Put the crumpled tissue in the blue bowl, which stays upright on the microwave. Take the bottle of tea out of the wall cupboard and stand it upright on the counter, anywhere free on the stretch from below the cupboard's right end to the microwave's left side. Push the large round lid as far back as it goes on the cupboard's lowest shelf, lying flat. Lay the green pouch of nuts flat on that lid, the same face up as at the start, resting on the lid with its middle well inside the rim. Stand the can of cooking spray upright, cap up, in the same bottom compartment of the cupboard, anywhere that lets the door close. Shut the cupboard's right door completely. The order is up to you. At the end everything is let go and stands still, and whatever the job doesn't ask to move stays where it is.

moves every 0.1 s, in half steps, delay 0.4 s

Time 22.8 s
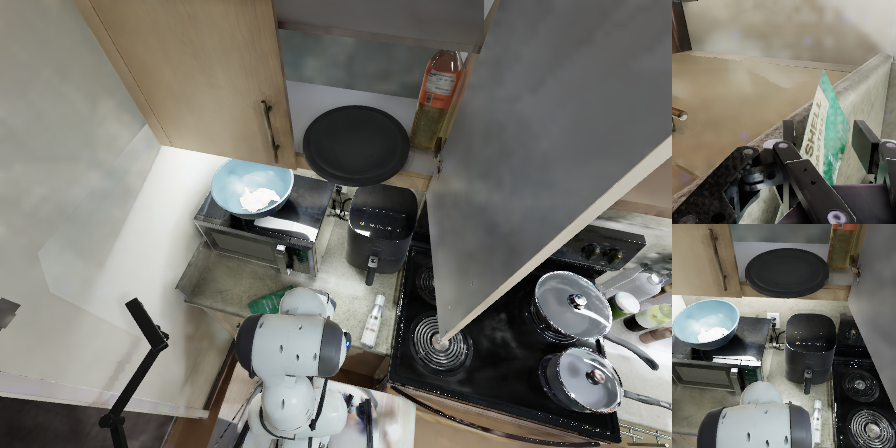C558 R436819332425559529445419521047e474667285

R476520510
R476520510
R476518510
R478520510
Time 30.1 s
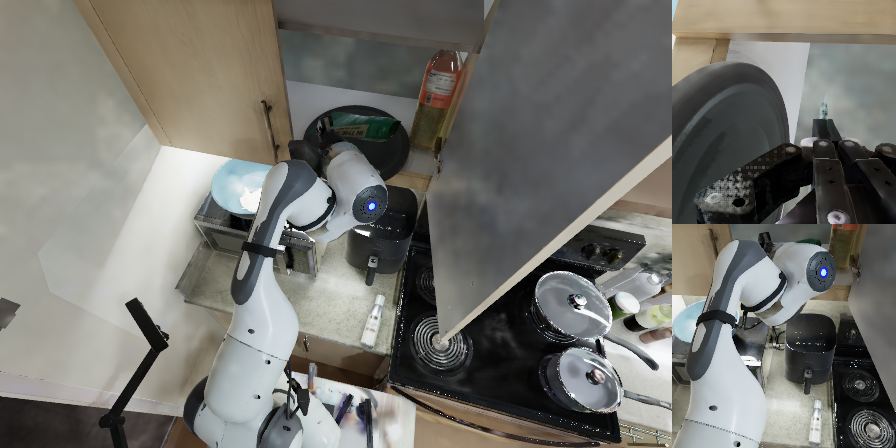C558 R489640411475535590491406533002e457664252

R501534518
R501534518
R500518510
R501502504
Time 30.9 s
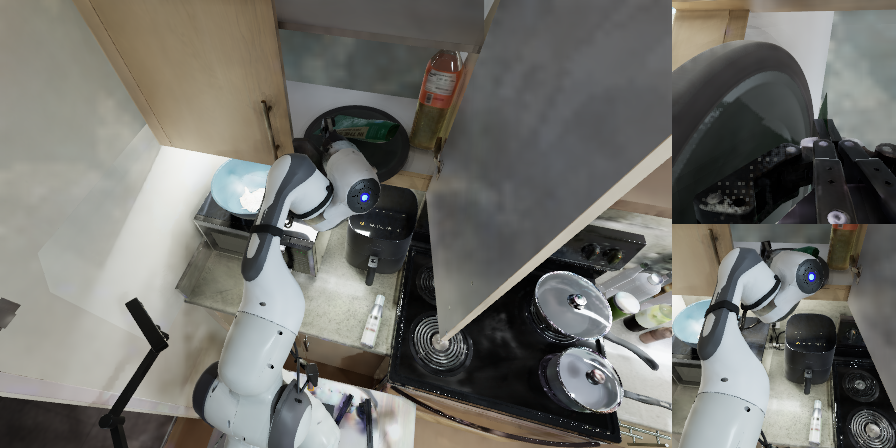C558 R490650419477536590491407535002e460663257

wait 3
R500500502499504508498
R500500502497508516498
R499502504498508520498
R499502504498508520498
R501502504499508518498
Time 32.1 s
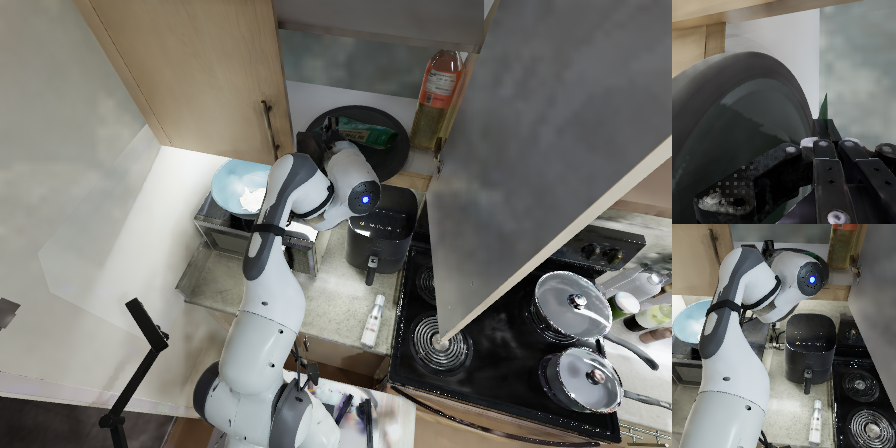C558 R490650420476533591508407536002e460663258

R504498503463494479535
R505506507454494475527
R503516509452492473518
R501530508457492478509
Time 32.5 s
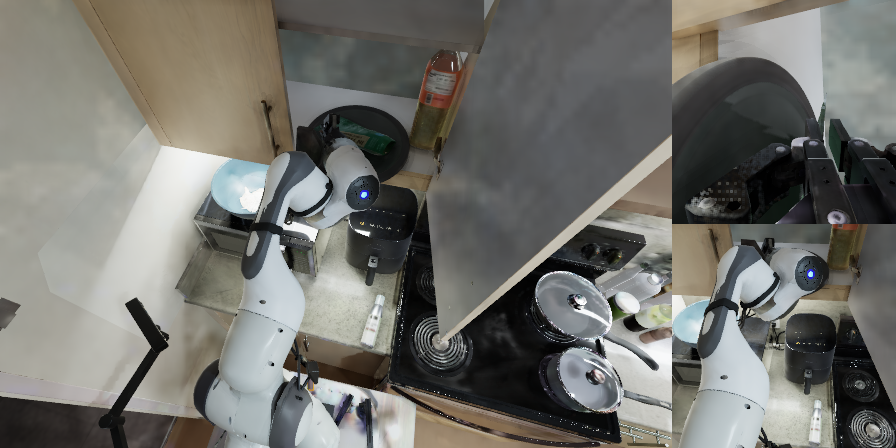C558 R490649420477541588508410543021e462663261

R501532504463494481500
R507518481479496490500
R511498463494500497500
R516492448
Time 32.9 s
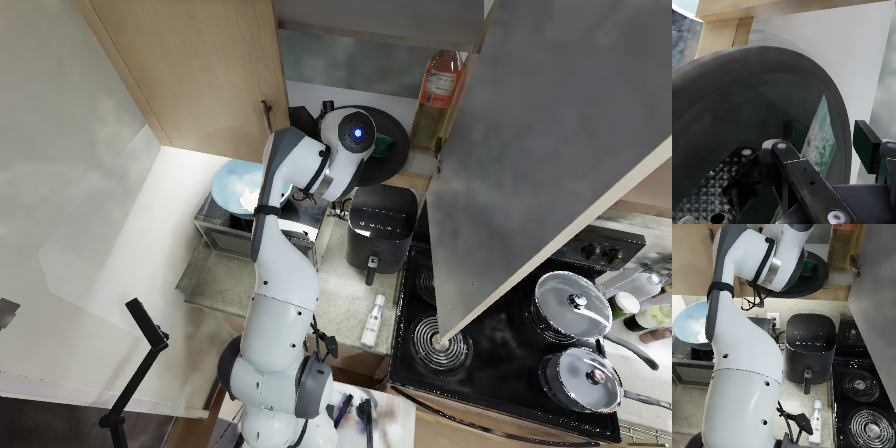C558 R490652421481567572491426567048e469663270

R510502447
R506502444508496491500
R510500433515494482500
R507500406525490472500
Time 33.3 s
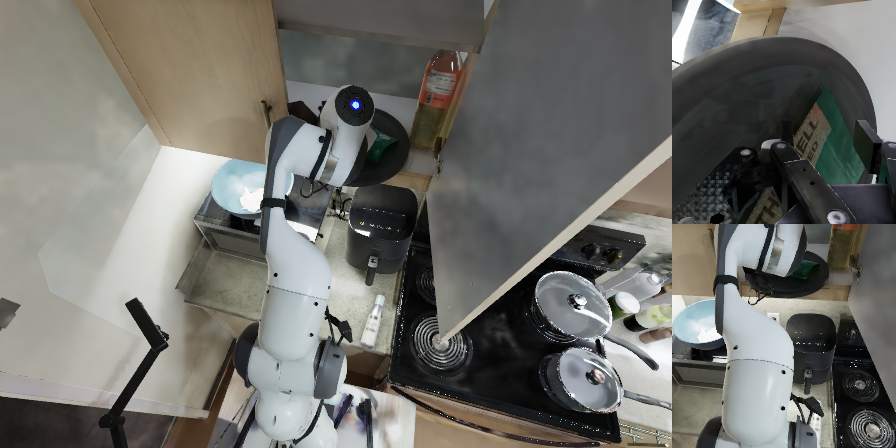C558 R492654417484576563484435574049e474664275

R501504394531486463500
R506504387537484462500
R504506389537482462500e432550362
R511510404534482457500e460550375
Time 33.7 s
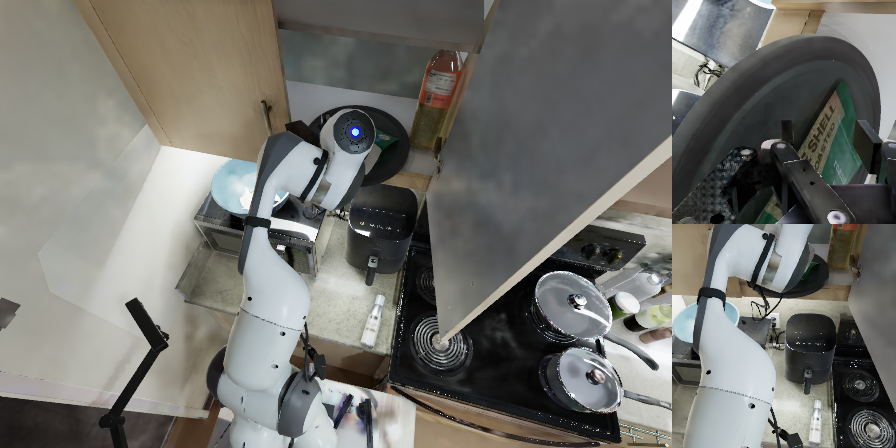C558 R493651401489571570471431566049e459665258

R517514420533482453500
R527524464528484446500
R535534496525484441500
R542536518521486439500
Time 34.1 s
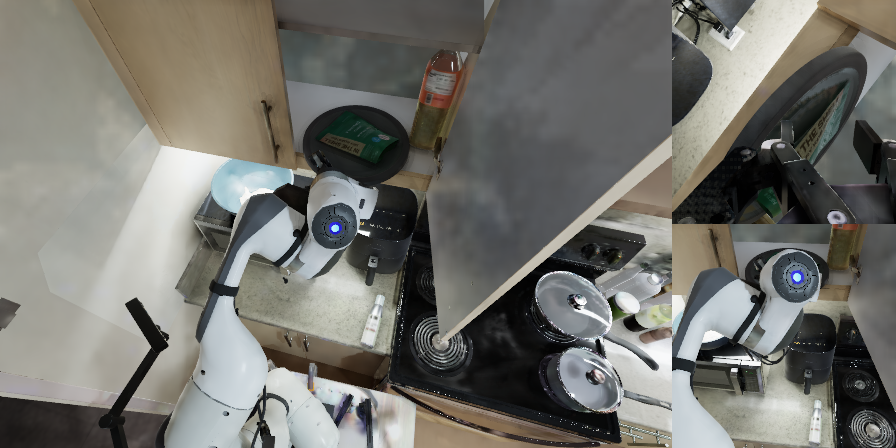C558 R494650381497554584445429544049e443671236

R541534511523484439500
R534530504522484443500
R531530506522486447500
R525522507516490458500
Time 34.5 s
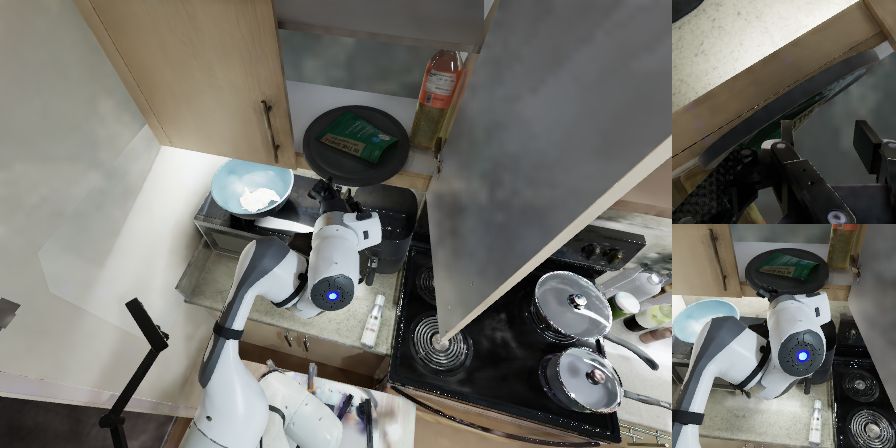C558 R502654375505533594412458520049e446677219

R519516507512492468500
R510506502505494483500
R502504498
hold
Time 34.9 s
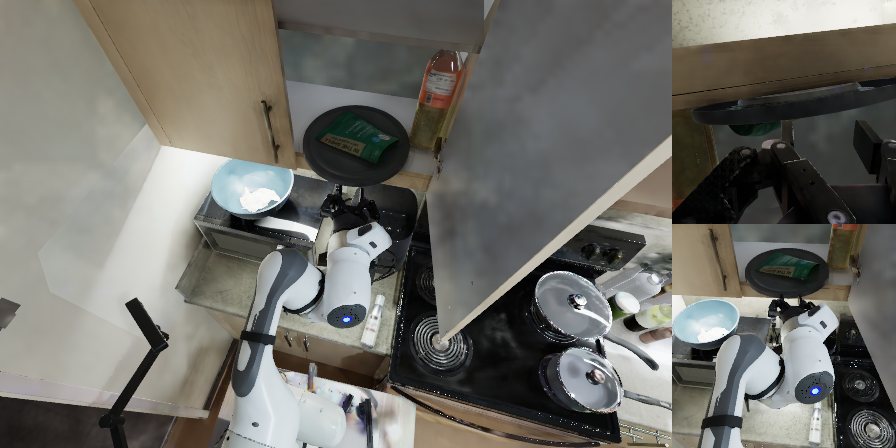C558 R508659376506518598401490508049e458677213

hold
R498504500
R498504500
hold
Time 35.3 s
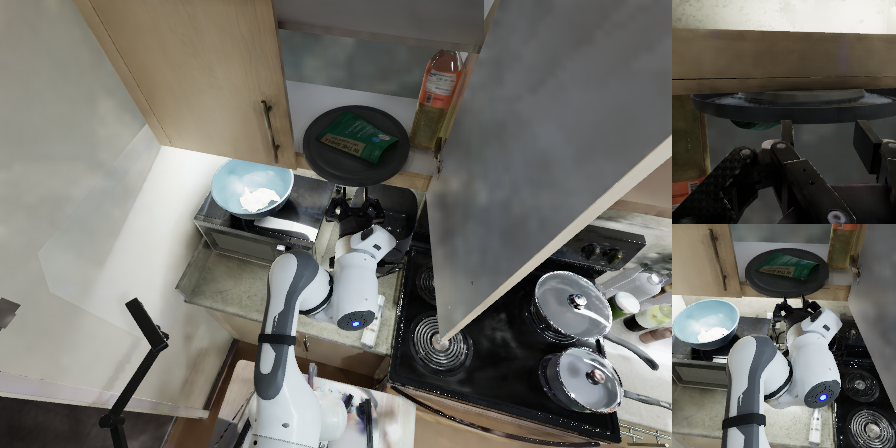C558 R510660377504514599400500504049e468676212

hold
hold
hold
hold
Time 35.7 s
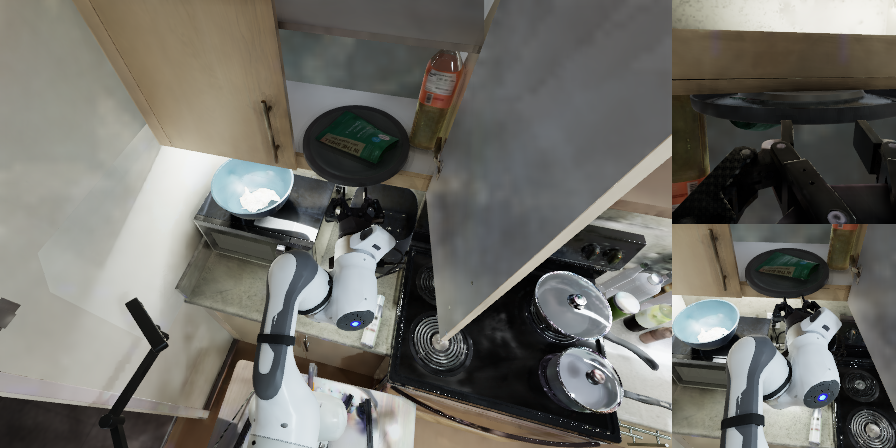C558 R510660377504514599400500504049e468676212

R501500516
R502502533
R503500549
R503498551
R500496547
R495498548
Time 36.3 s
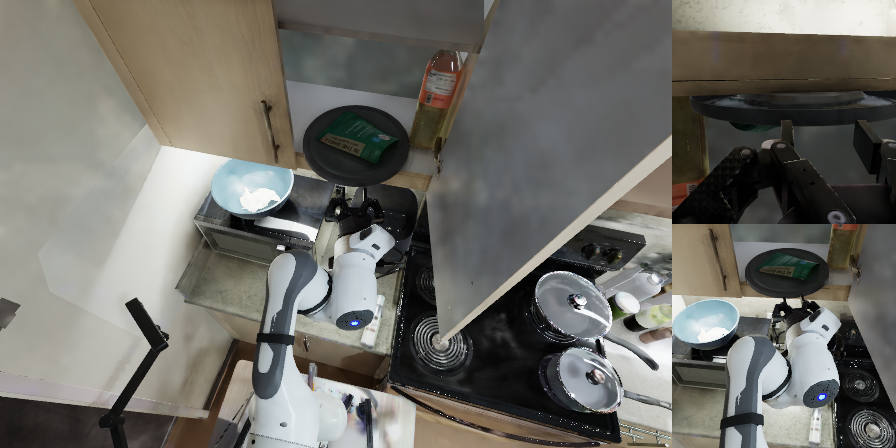C558 R509661379504515599400500504049e469675214

R495500550
R495498552
R497498550
R497498548
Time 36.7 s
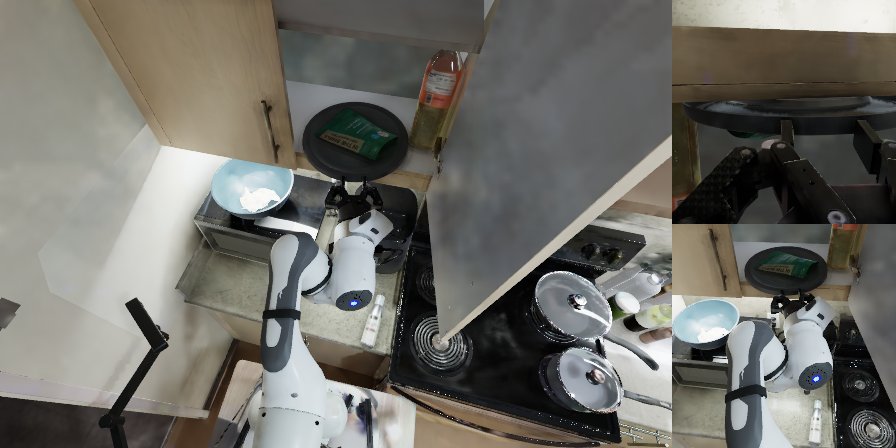C558 R509661389504515599400500504049e474670222

R495500548
R495500550
R496498542
R500498535
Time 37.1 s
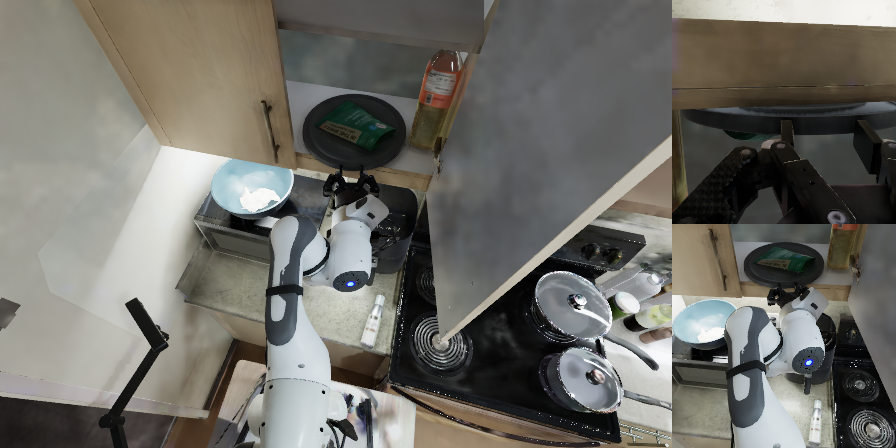C558 R508661399504515599400500504049e477667231

R500498522e516496523
R501500518e517498519
R501502516
R501500518
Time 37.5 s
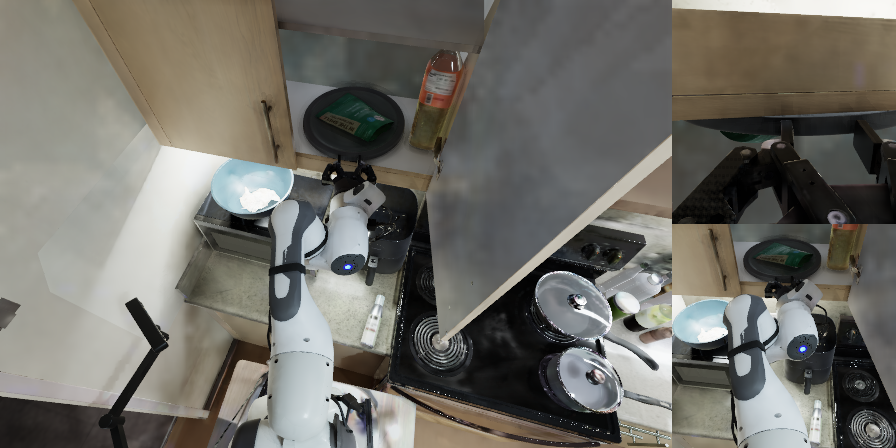C558 R507661407504515599400500504049e480665238

R499500514
R499500514
R499502514
R499502514
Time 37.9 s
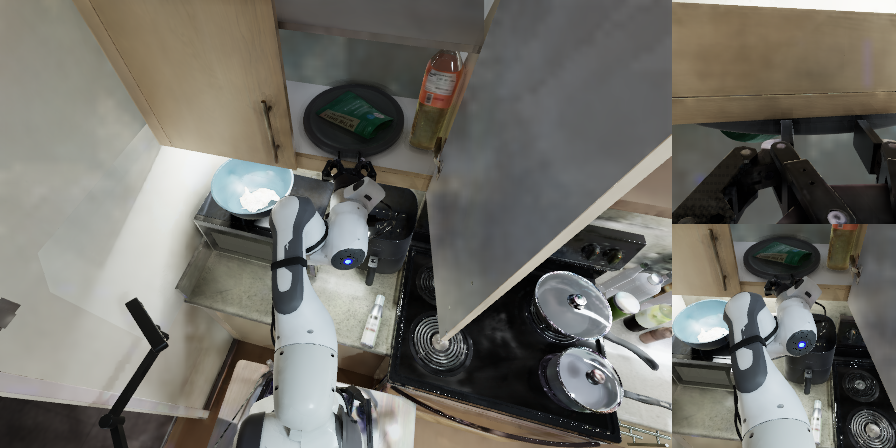C558 R507661409504514599400500504049e481664241

R499502514
R498502514
R498502514
R498502514
R498502514
R498502514
R498502514
R498502514
R498502514
R491494480
R485486448
R483482426
R485486426
R494498466
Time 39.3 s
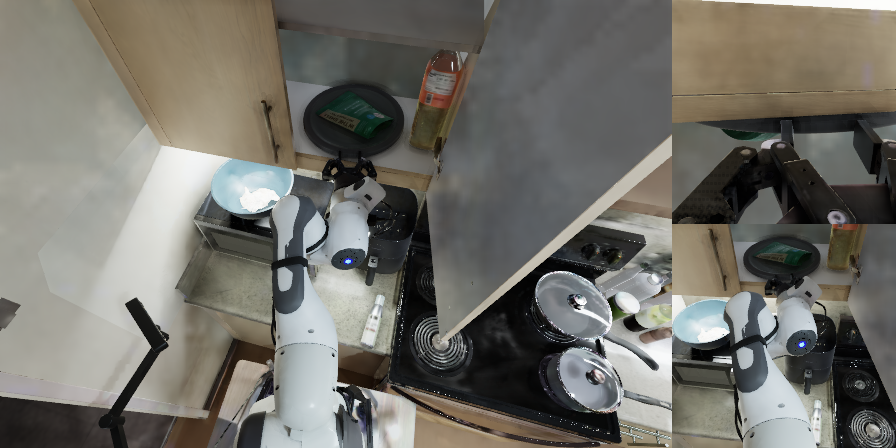C558 R507660408504514599400500505049e480665238

R497502493
R501504506
R501498504
hold
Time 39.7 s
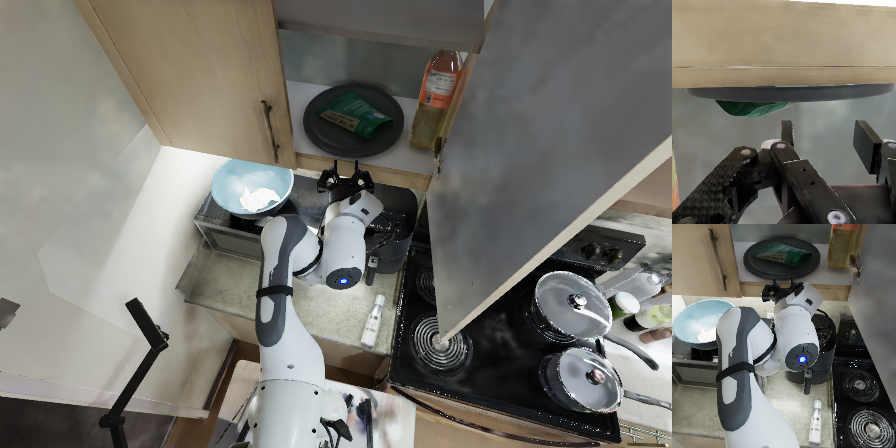C558 R504656395504514599400500504049e474668228

hold
hold
R502498502502502500500e506500503
R501490504e508498503
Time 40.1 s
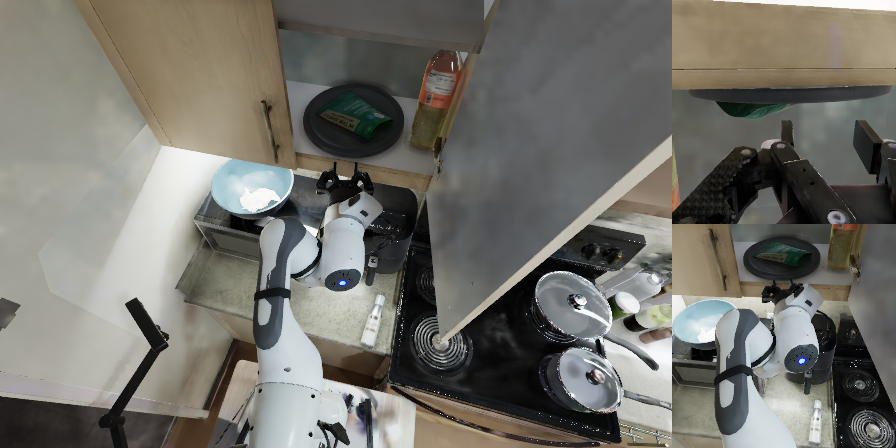C558 R504657395504514599400500504049e473668228

R503482507e505498507
R506472509502500502500e502496511
R508464512e501494514
R510458514e503494517
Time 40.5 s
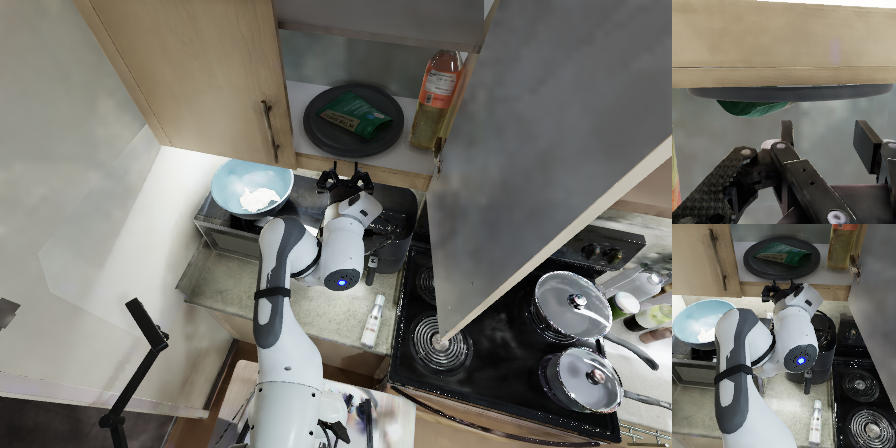C558 R504656396505514599400500505049e474668228

R511454516500502500500e503494519
R513450519502504500500e504492523
R513446519502504500500e504492525
R515444519500506500500e505492527
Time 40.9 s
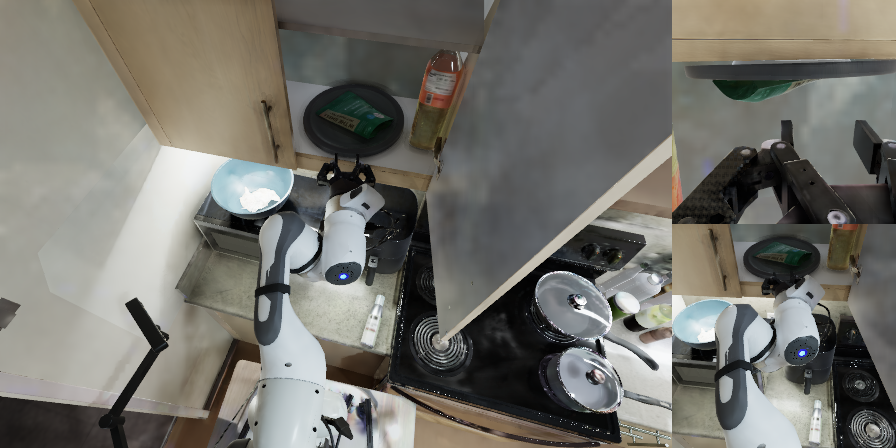C558 R505649398505512599400499505049e475667231

R519442518500506500500e507492528
R521444518500508500500e507492530
R525446521500510500500e506492532
R527448519500514500500e506494532
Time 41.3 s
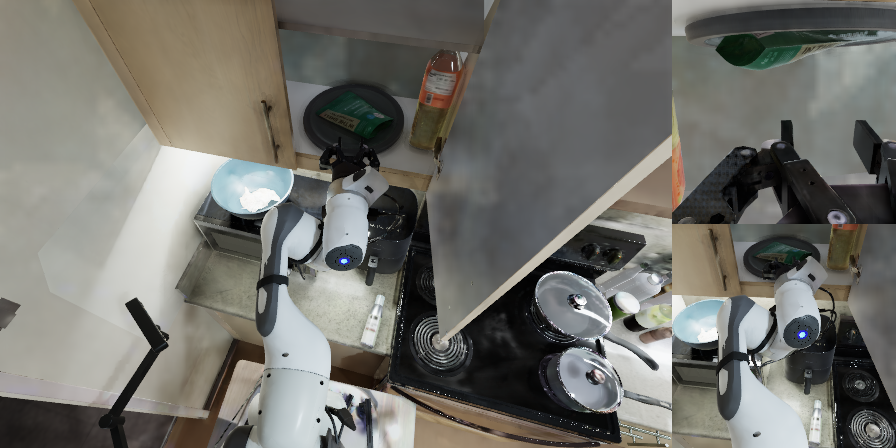C558 R508639401508511599400499508049e475665235

R529450518500516500500e506494534
R534452514500516498500e506494532
R538454513500518498500e506496534
R541456511502520498500e506496534
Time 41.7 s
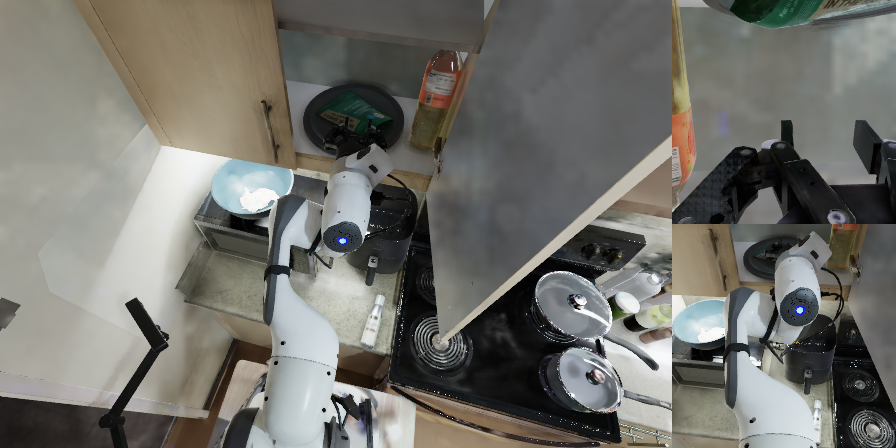C558 R513626405516510598401499516049e477664242

R541458511505522497500e506496534
R545460508505522497500e506498534
R548460507505522497500e506498534
R546460504507522497500e506498532
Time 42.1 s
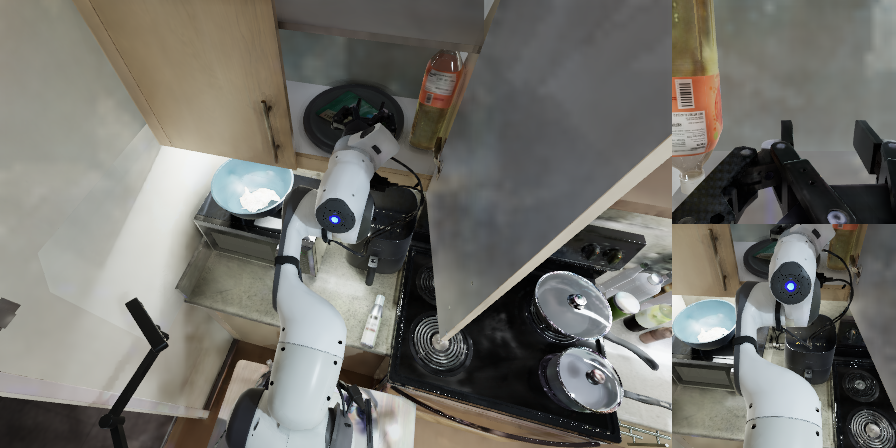C558 R521617408528509596404500528049e478663248

R544460502509524496500e506500532
R545464500511522494500e505500527
R543462496511522494500e505500527
R541466495511520494500e504500525
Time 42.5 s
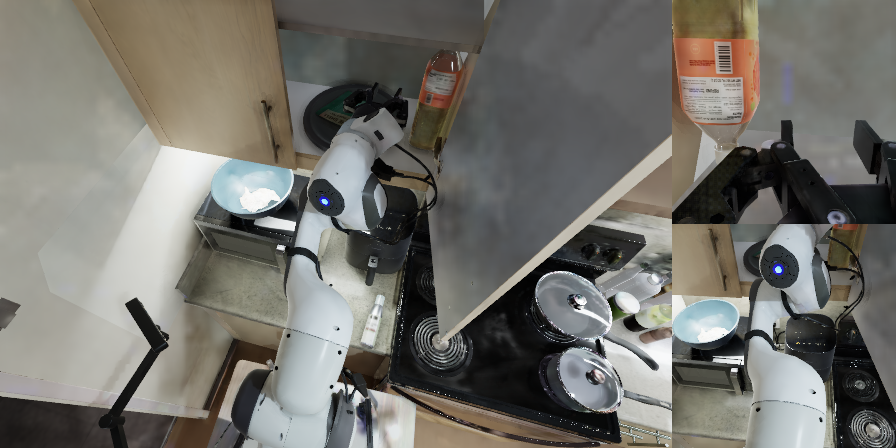C558 R530609409543504590410501543049e479663255

R536466494511518494500e504502523
R532468494511516494500e502502521
R530472491509514496500e503502517
R524474492509512496500e501502514
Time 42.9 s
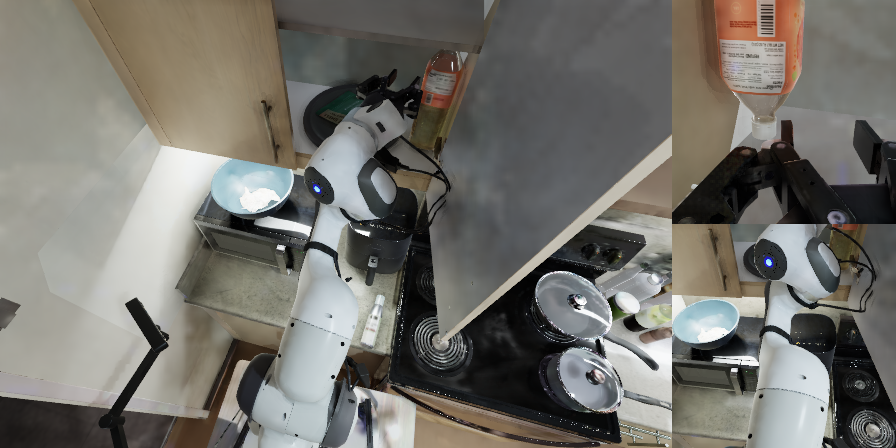C558 R538602409555496584416502555049e480663260

R517480495507508495500e502502513
R513484496507506497500e501500508
R509490496e501500504
R507496497e500500502
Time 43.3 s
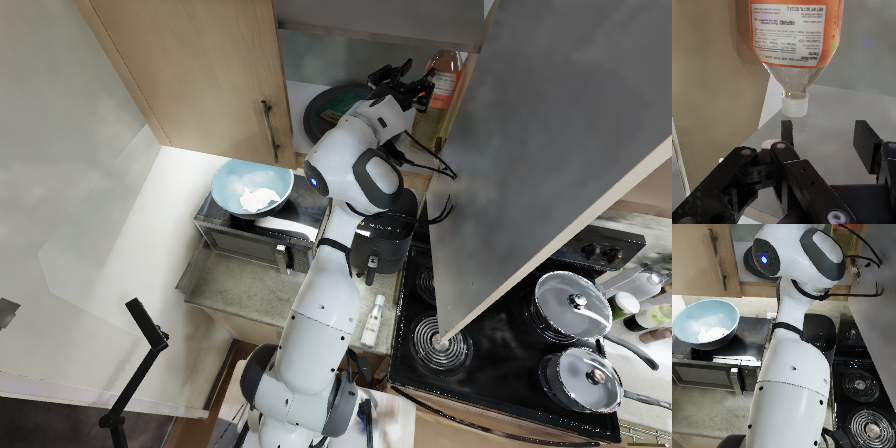C558 R544596408563488576423501564049e480663264

R504500499
hold
hold
hold
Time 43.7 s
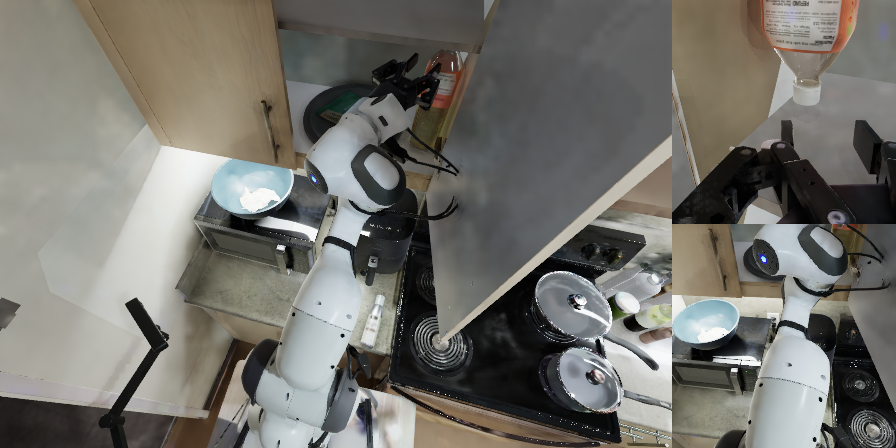C558 R546594407565485574425500566049e481663265

hold
hold
hold
R520498522
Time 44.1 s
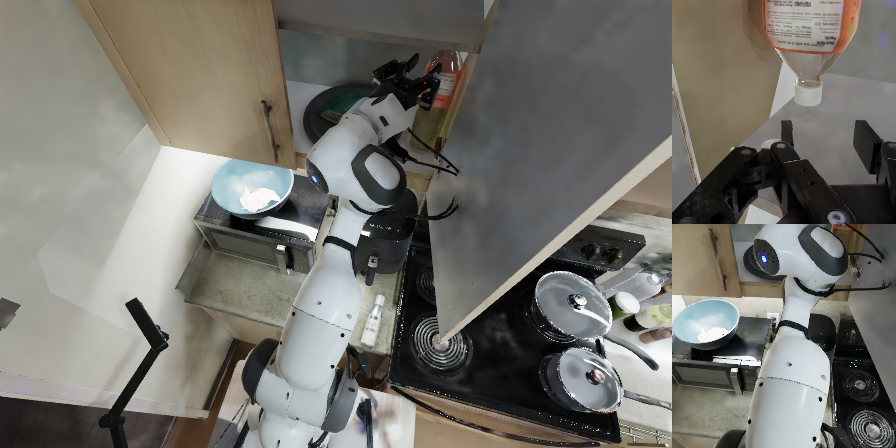C558 R546594407565485574425500566049e481663266

R542496546500502500500
R557492567
R555488567
R546486549
R538490539
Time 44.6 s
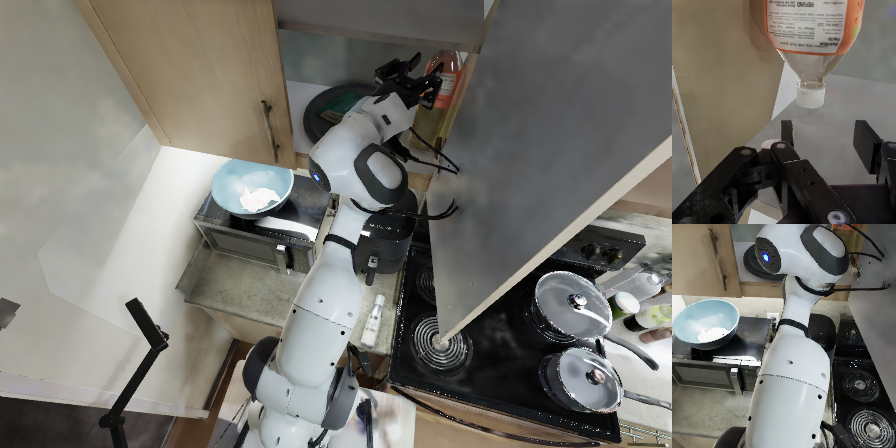C558 R551594411566485574425499566049e482664272

R527494533
R523494529
R513496517498500498481
R503496507498500498481
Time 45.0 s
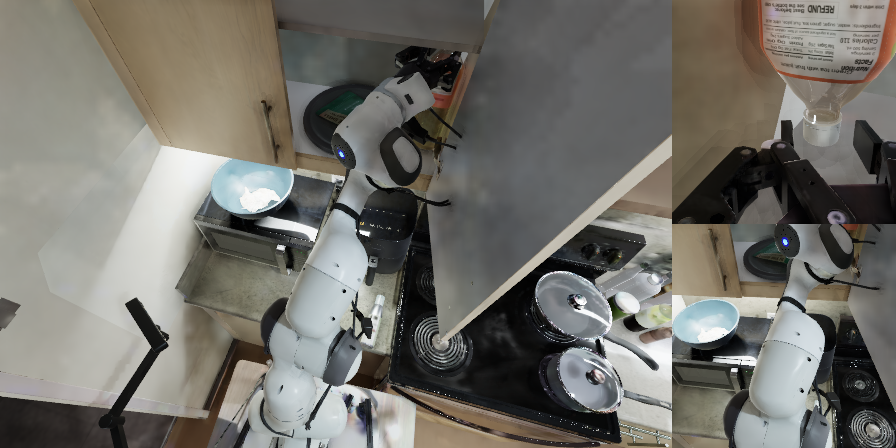C558 R560593422566485574425499567049e485669288

R498496502500500500460
R500498500500502500463
R502496500500502500466
R500496500500502500467
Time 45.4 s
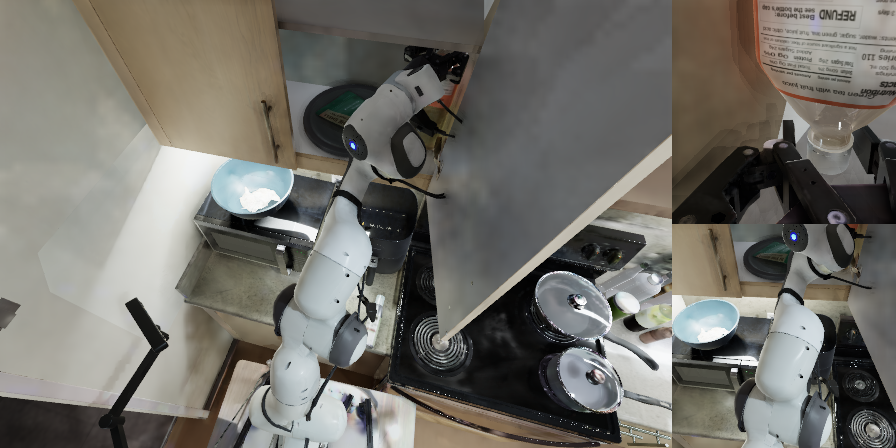C558 R564593427566484574425500566042e488674296

R496486499500500500467
R490476500
R490480498
R491482496502500498470
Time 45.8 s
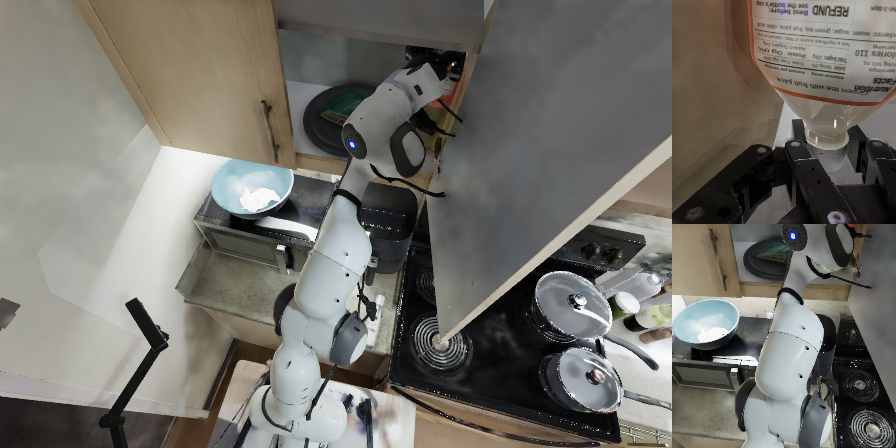C558 R564592427566484574426500567033e488674297

R493482493503500496470
R493482493503500496470
R493482493
R493482493
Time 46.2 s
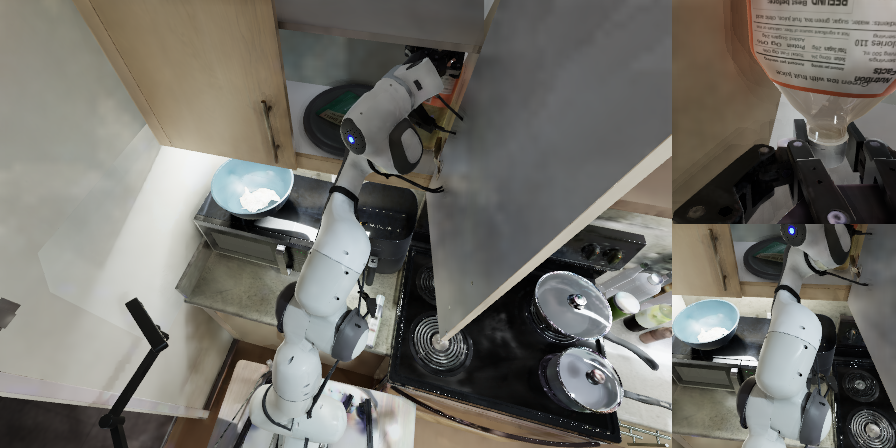C558 R564592428566486574425500567030e489675299

R495486493
R499494496
hold
hold
hold
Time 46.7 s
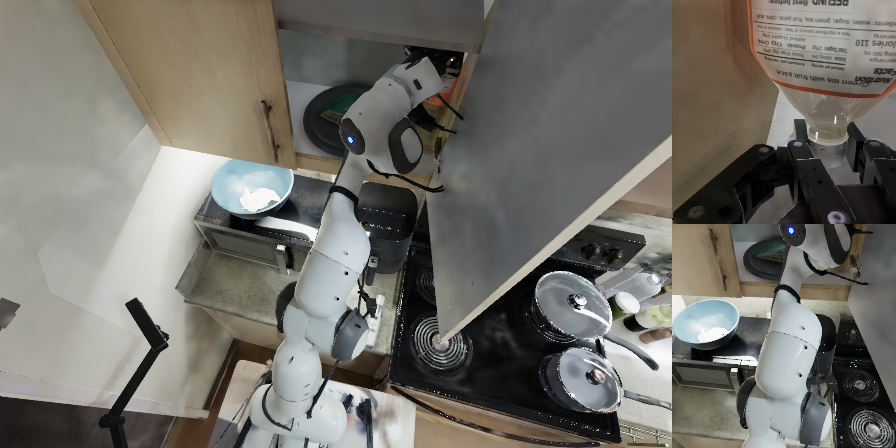C558 R563590427566485574425500567030e489675299

hold
hold
hold
hold
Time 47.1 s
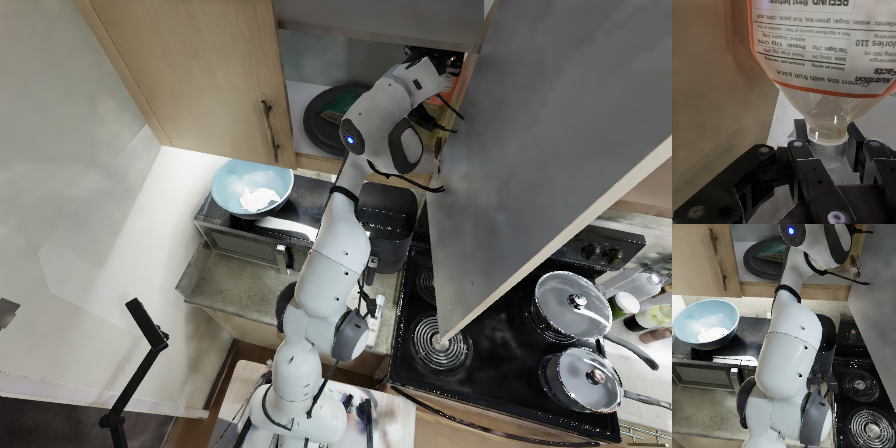C558 R563590427566484574425500567030e489675299

hold
R484490501
R469482501
R458482484
R461490469
R469502448
R468504441
R460508428
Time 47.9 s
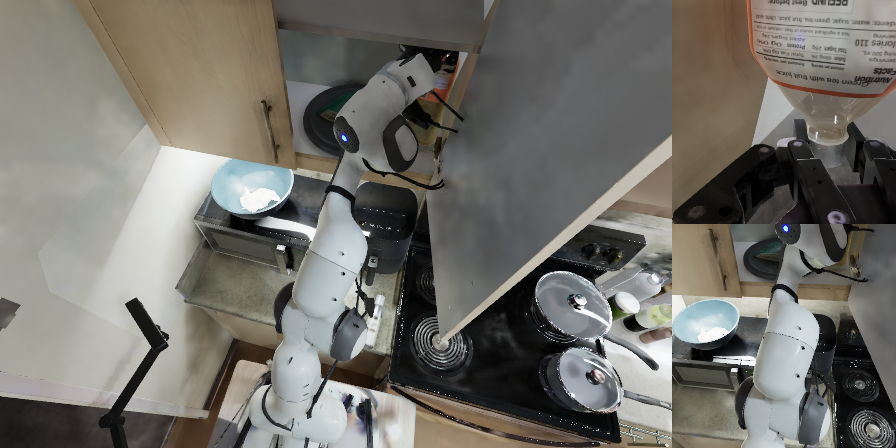C558 R559587427565484574425500566030e487674297

R456508417
R446510407498506502490
R434508407498510500490
R416508416500516500490
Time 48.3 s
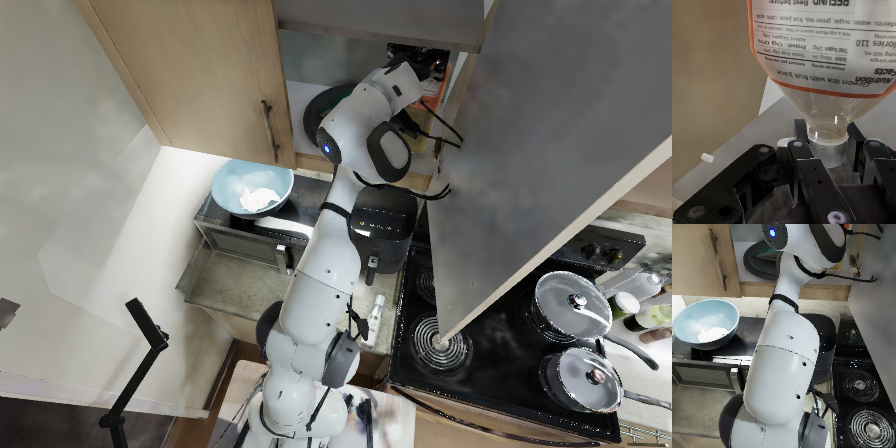C558 R551586416566484574425500567030e482667281

R412510423500518500490
R416520424500520500490
R418526426500520498490
R425556434500520498490
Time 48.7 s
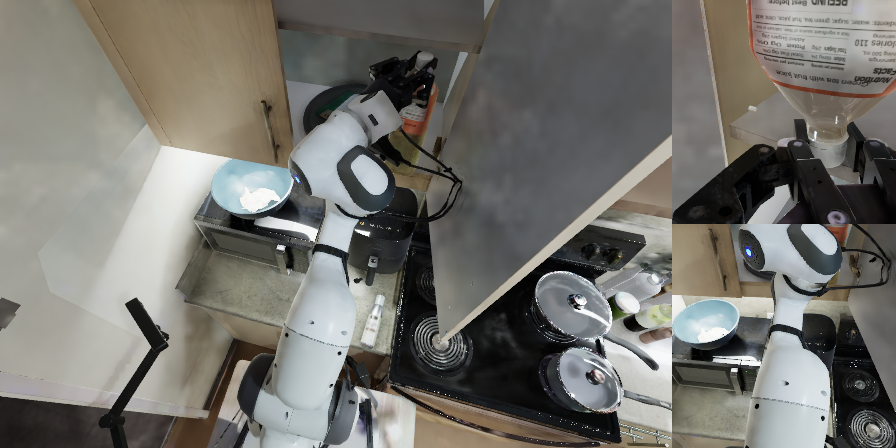C558 R538588394570484570429500571030e479663255

R433580443498520498490
R446606462498518498490
R459614468500518498490
R466616476501516496490
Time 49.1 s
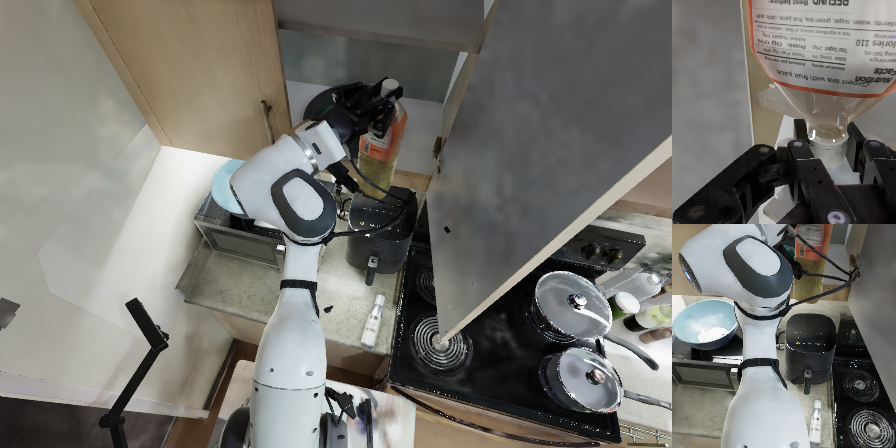C558 R524593381578485561438499579030e475664241

R463616477499514496490
R464612475499516496490
R464612473501516496490
R464612475501516496490
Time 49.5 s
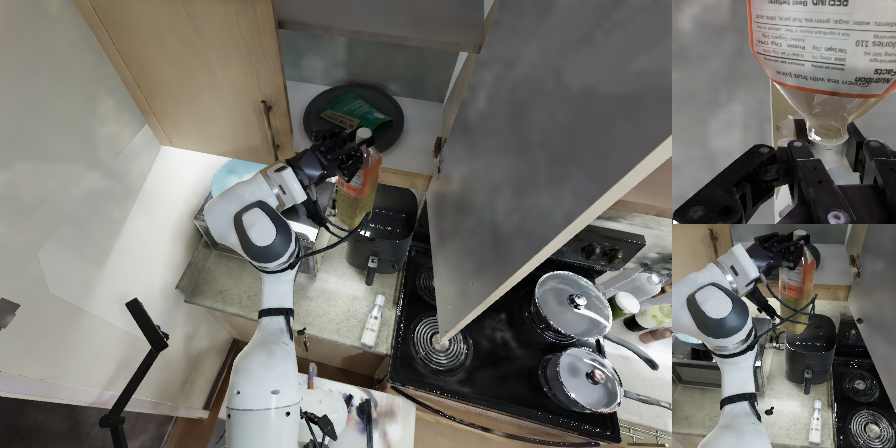C558 R514616373585486551448499586030e470667229

R466614476499516496490
R468612474499516496490
R469612478501516496490
R473614481501516496490
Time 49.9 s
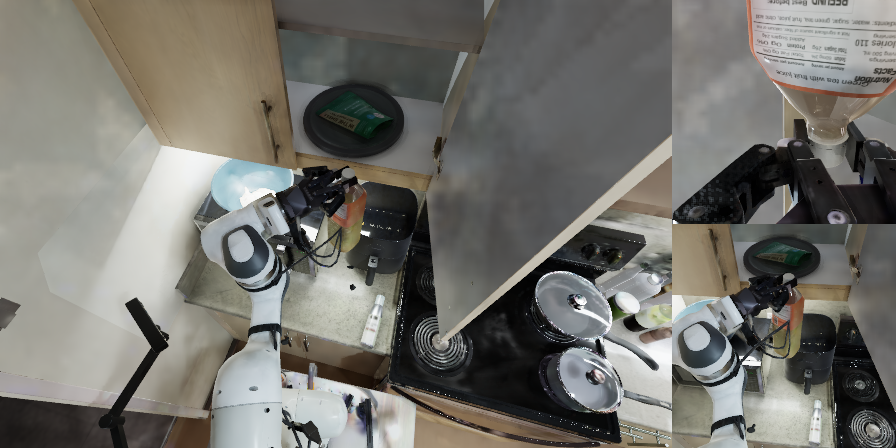C558 R506645369590486542457499590030e466669225

R473612481499516494490
R475612483499514494490
R477612482499514494490
R480612484499514494490
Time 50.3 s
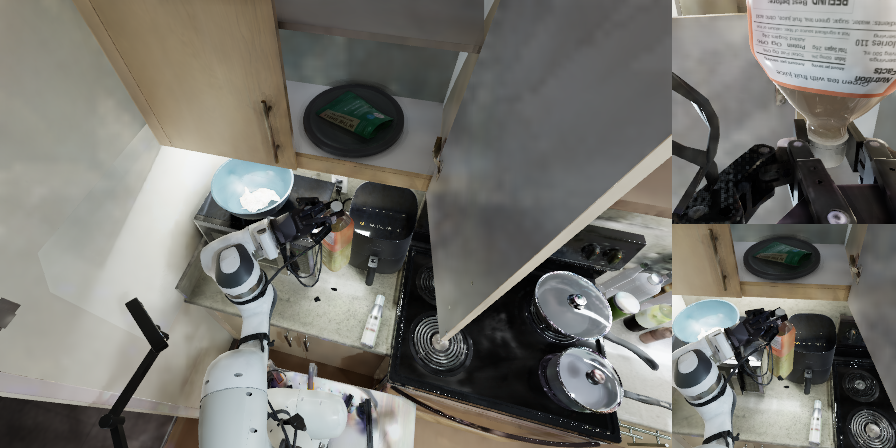C558 R500668366593486535465499594030e463669226

R480610486501514494490
R482612489501514494490
R484610489499514492490
R484608489499514492490
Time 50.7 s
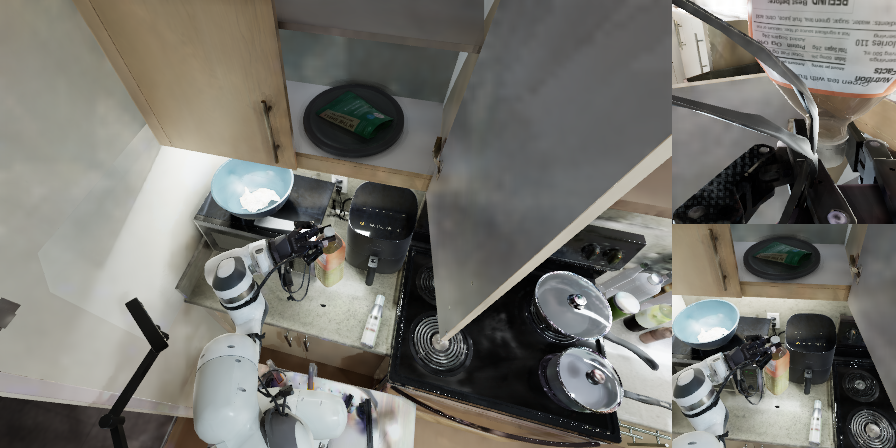C558 R495698363595486526473500596030e460666239

R484606487499514492490
R484592489499512494490
R486580489499510492490
R490554490499508492490
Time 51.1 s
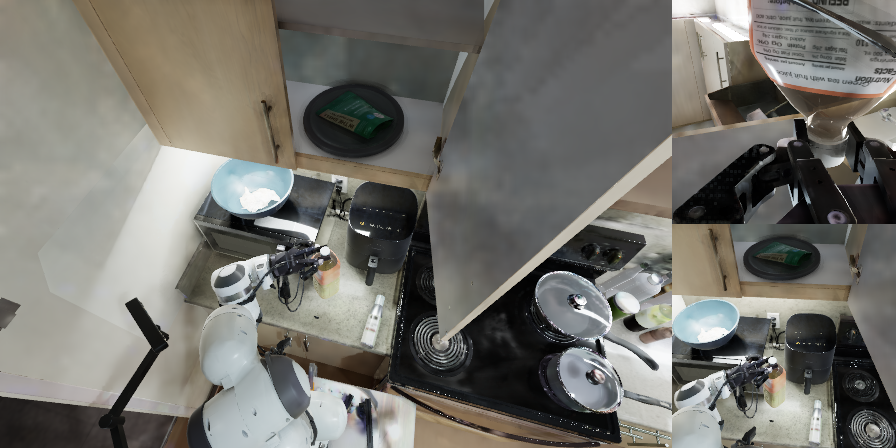C558 R492725362597485519481499598030e460664262

R488538488499508492490
R492518488499506494490
R494506489499504492490
R498502489499502492490
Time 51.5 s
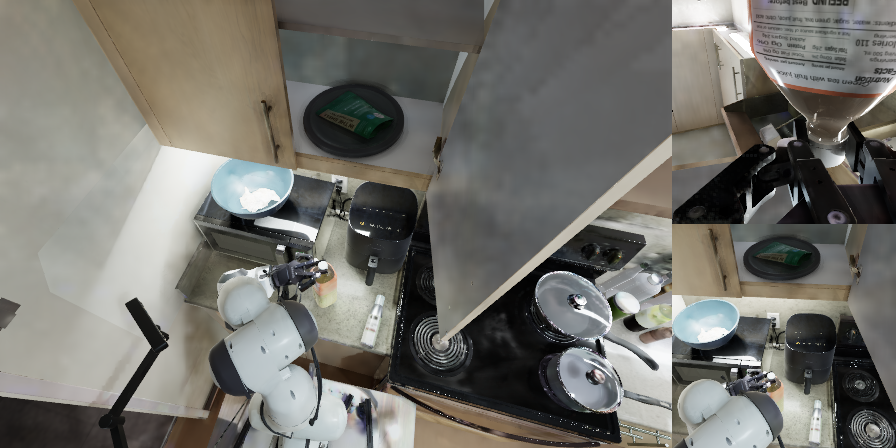C558 R489746362598484514486499599030e462668286

R498504489497502491490
R497504491497502493490
R497502493497502493490
R499502492
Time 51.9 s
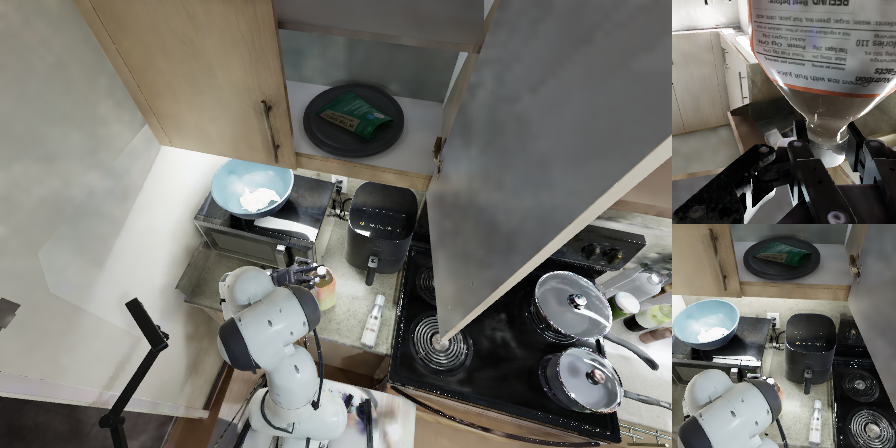C558 R489753362598484512488499599030e463672295

R499502492
R500502490
R500502490
R500502490
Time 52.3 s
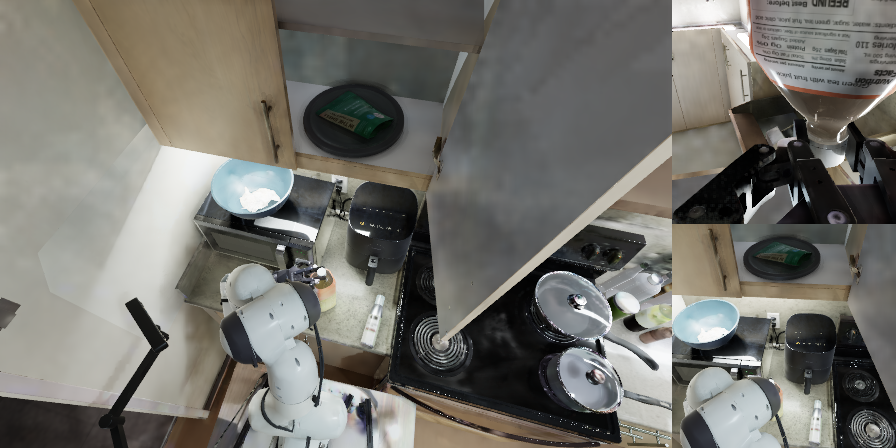C558 R489754362598482511488499599030e463673298

R500502490
R499502492
R499502494
R499504496
R499504496
R500504498
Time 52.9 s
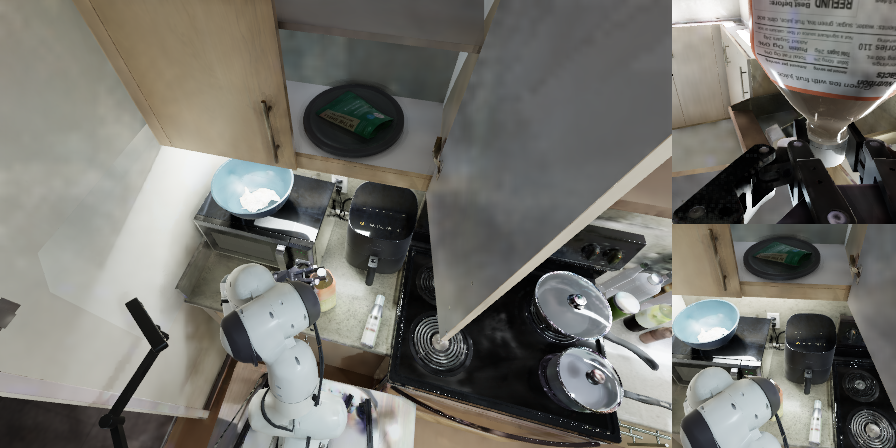C558 R489754361597481512488500599030e463674299

hold
hold
hold
hold
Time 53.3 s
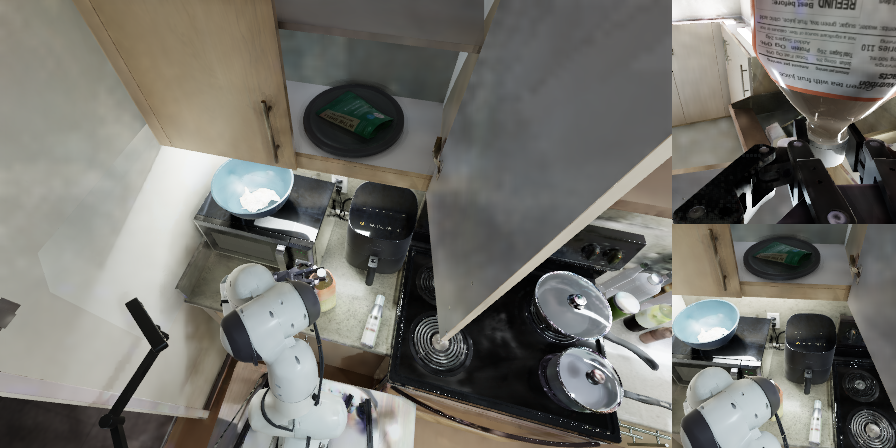C558 R488754361597480511488500599030e463674299

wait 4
R498504500500500502528
R498504500500500502528
R496504499500500502528
R498498502502500500521
R484468501501500514514
R471440501499500530505
